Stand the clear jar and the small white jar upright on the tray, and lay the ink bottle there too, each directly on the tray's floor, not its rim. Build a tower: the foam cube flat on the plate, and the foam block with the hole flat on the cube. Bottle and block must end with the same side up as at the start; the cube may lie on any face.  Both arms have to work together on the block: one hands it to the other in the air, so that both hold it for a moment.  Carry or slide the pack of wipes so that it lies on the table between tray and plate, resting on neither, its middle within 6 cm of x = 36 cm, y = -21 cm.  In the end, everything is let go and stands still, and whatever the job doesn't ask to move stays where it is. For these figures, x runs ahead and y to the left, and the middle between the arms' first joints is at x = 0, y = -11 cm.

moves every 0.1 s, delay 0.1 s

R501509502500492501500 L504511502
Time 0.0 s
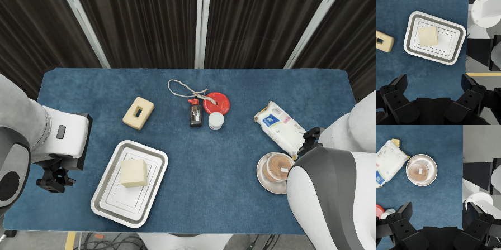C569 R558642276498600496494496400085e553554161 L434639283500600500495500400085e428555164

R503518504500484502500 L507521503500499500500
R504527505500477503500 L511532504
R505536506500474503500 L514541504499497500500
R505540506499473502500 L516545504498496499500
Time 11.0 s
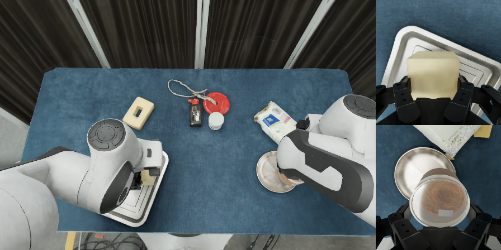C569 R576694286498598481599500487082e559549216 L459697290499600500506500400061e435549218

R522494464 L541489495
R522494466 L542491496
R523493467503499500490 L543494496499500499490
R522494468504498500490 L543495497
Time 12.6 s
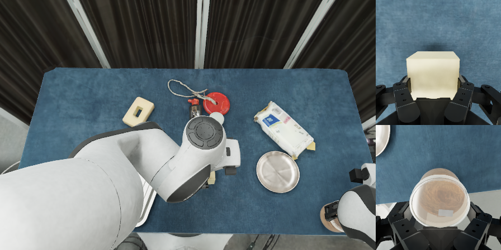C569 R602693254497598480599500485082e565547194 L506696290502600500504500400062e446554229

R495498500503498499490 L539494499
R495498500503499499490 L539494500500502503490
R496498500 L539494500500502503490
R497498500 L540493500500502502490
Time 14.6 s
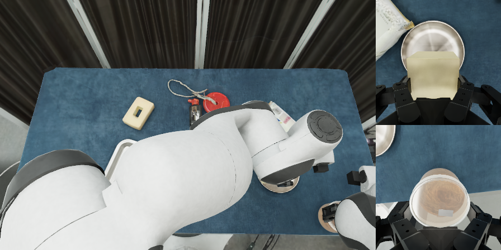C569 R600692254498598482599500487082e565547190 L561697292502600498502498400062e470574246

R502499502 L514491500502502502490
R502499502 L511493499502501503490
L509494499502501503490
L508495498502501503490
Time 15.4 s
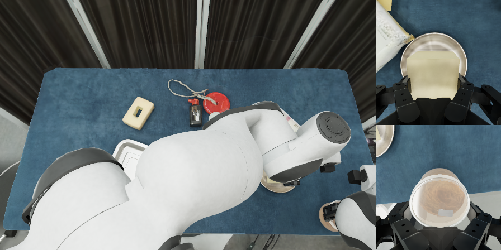C569 R601692254498598482599499487082e565547191 L567701293502600498501498400062e474579248

Re504501497 L504487499502501502490
Re504501497 L503486499503501502490
L503485498503502502490
L503485497503502502490
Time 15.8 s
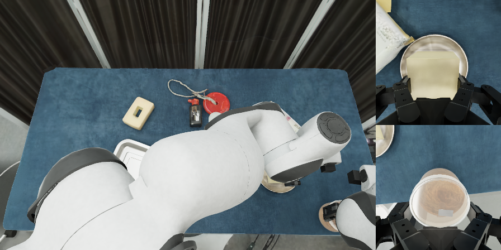C569 R601693254498598483599500486082e566547191 L567702293502600498502498400062e474580248

L502486497502502502490
L499487497
L496490499
L495493500
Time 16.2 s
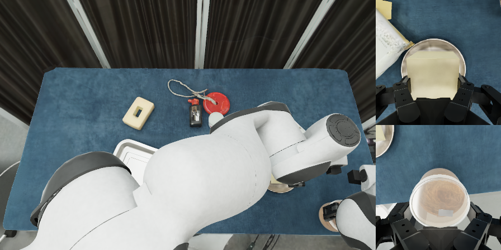C569 R601693254498598482599499487082e566548190 L569700292501600499500499400062e476580246

R499499499 L495497500
R499499499 L495501499
R499499499 L496503497
R499499499 L498503496
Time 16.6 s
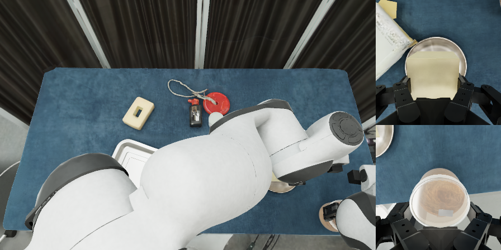C569 R601693254498598482599499487082e566548190 L568698293500600500500500400062e475578245

R499499499 L499502497
R499499499
R499498499 L502499500
R499498500 L502498500
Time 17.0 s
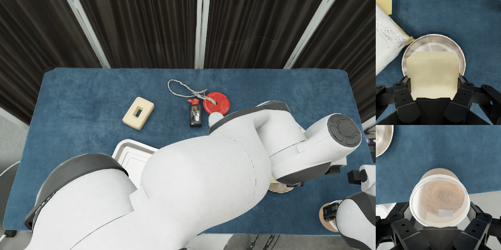C569 R601693254498598482599499487082e566548190 L567699292499600500500500400062e475578245

R499498500 L502499500
R499498501
hold
hold
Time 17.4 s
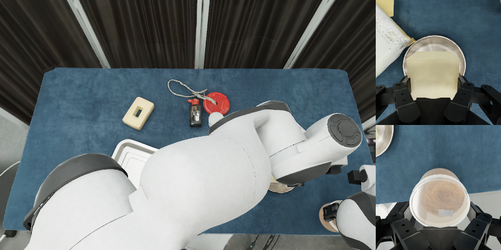C569 R601692254498598482599499487082e566548190 L568698293500600500500500400062e475578245

hold
hold
hold
hold
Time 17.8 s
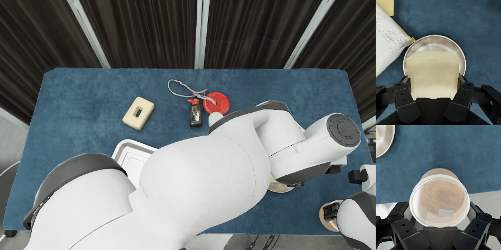C569 R601692254498598483599499487082e566548189 L568698293500600500500500400062e475578245

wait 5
L500509502
L499518504
L500522504
L502524505
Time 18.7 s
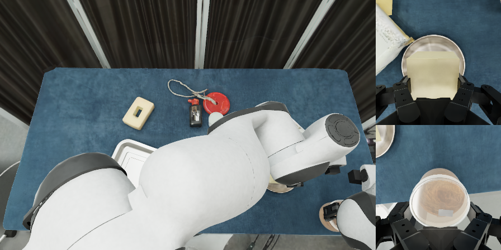C569 R601692254498598483599499487082e566548189 L567699292500600499500499400062e475578246

L503520505
L503514506
L503508507502500501523
L504506507502500501523
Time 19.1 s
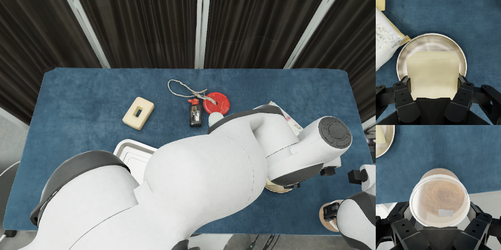C569 R601692254498598483599499487082e566548189 L567704292501600498501498400062e475580247

L504505507502500501523
L504505507502500501516
L504505506
L504505505
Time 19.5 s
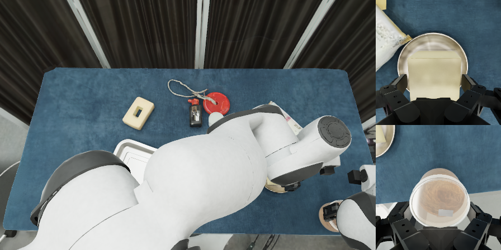C569 R601692254498598482599499487082e566548189 L567704293501600499501499400084e476580247

L504504503
L503502501
hold
hold
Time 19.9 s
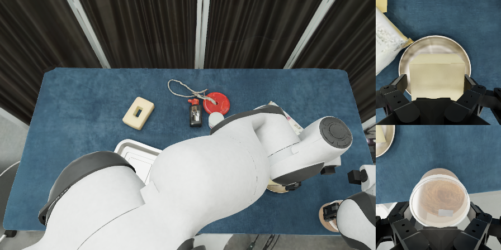C569 R601692254498598482599499487082e566548189 L568705293500600499500499400084e477582247

L498498501
L498498501
L497484500
L497469499
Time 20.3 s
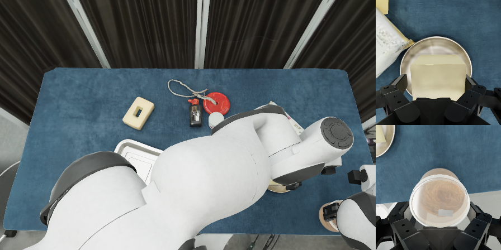C569 R601692254498598482599499487082e566548189 L568705294500600500500500400084e477582247

L496455499
L487447496
L478446492
L467458489497497500500
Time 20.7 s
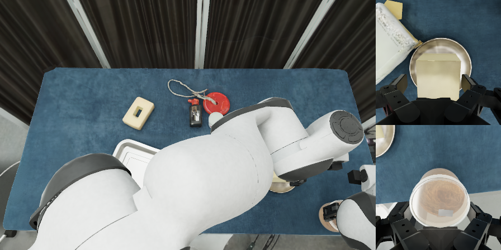C569 R601692254498598482599499487082e566548189 L569696296500600503500503400084e475578245

L457472485496495499500
L450486483495494499500
L447493482496494499500
R490496504 L449496481496493498500
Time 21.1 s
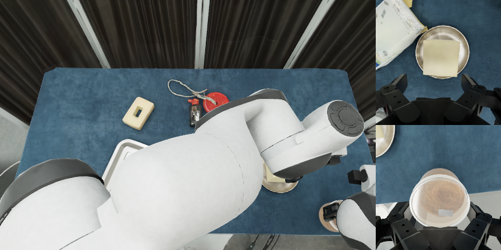C569 R601692254498598482599499487082e566548189 L560688297499600503504503400084e469571242

R480491508 L450495481497493498500
R470486512 L451494481497492498500
R463482514 L451492482498492498500
R460479514 L451492483498492498500
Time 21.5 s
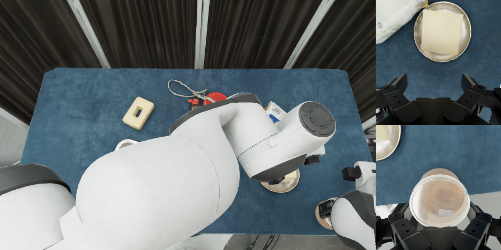C569 R597691256500598481599498487082e565548189 L548688295498600502510502401084e463565239

R460478513 L451492484498492498500
R460478512 L451492484498492498500
R461478511 L451492485499492498500
R460480511 L451493485499492498500
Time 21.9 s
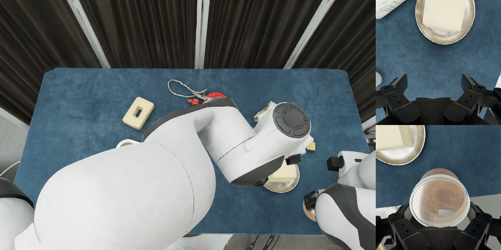C569 R587686261500598481599497487082e564548185 L537688294498600501517501401084e458560235

R460482512 L450493485499492498500
R460486512 L450493485499492497500
R460488513 L450493485499492497500
R460491513 L450493485499492498500
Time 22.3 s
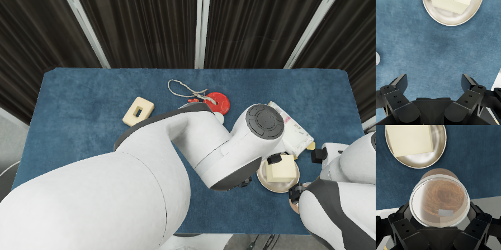C569 R576683265500598483599498487082e564548183 L525687293498600501525501403084e453556230

R461492513 L450493485499493498500
R461493513 L451493486499494498500
R462494512 L452494486500494497500
R462495511 L452494486500494497500
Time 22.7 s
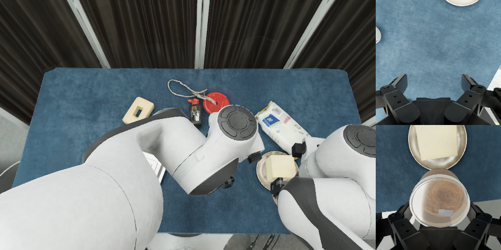C569 R564682268499599483599499487082e564548184 L513686291498600500532501405084e448553225

R461496509 L451494486500494498500
R461497507 L451494486500494498500
R460499506 L451494486500493498500
R460500505 L452494487500493497500
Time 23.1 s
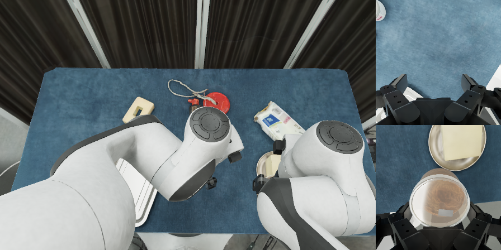C569 R552681270499599484599499487082e563548185 L501686290498600500538501408084e444550220

R460501506 L452495486500493497500
R460502506 L452495486500494498500
R460503507 L452495486500494498500
R460504508 L453495486500494498500
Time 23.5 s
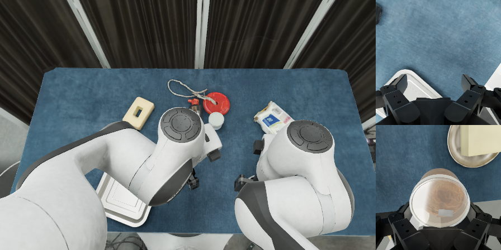C569 R541681269499599483599499487082e562547187 L490685289498600500545501411084e440549215

R459505508 L453495486501493497500
R459506508 L453495486501493497500
R458507508 L453495486501493497500
R458507508 L453495486501494497500
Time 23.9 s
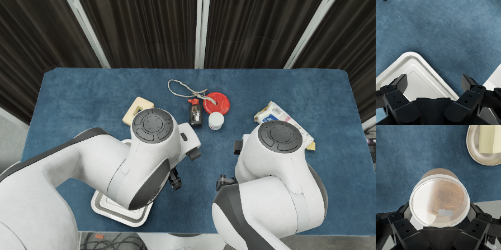C569 R528682269499599483599499487082e560547191 L476685289498600500552501415084e436547209

R458507508 L454495486501494497500
R457507508 L455496486501494497500
R457507508 L456496485501493498500
R456507508 L456496485501493498500
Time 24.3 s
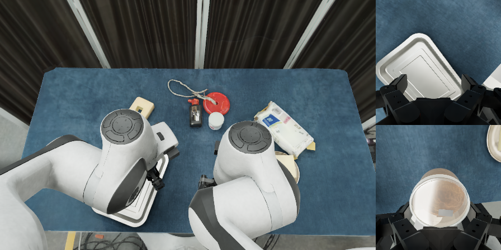C569 R518683269499599483599499487082e556547196 L465684288498600499557501418084e433547205

R456507508 L456496485501493498500
R456507508 L455496485501494498500
R456507508 L455496485501494498500
R456507508 L454496485501494498500
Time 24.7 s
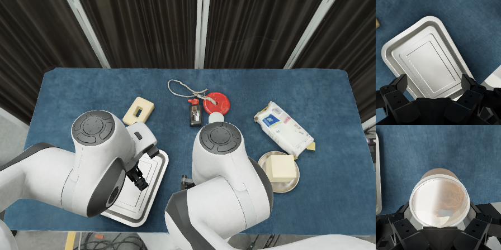C569 R505685270499599483599498487082e551547201 L453684287499600499564500423084e430547200

R455507508 L455497485501494499500
R455507508 L455497484501495499500
R454507508 L455497484501495500500
R454507508 L455497484501495500500
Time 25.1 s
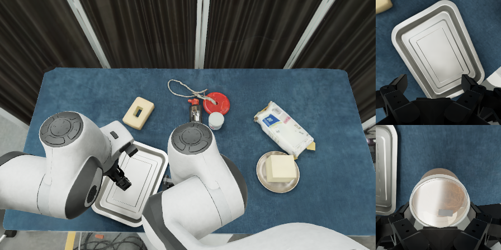C569 R495686270500599483599498487082e547548206 L442683286500600500569500427084e429547197

R454507508 L455496484501495500500
R454507507 L456496483500495500500
R454507507 L456497483500495500500
R453507507 L457497482500495500500
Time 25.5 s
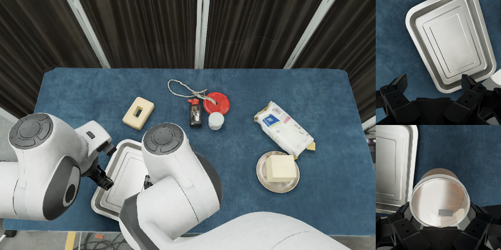C569 R484687270500599483599498487082e541549210 L430683286500600500574500432084e428547195

R453507507 L458497482500495500500
R453507508 L458497482500495499500
R453507508 L459497482500495499500
R453507508 L460497483500495499500
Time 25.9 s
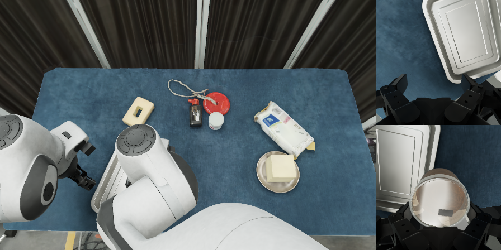C569 R471689270500599483599498487082e534552215 L416683284500600500579500439084e427547193

R453507507 L460496484500495500500
R453507507 L461496485500495500500
R453506507 L461495486500495500500
R454506507499500501490 L461495487500496499500
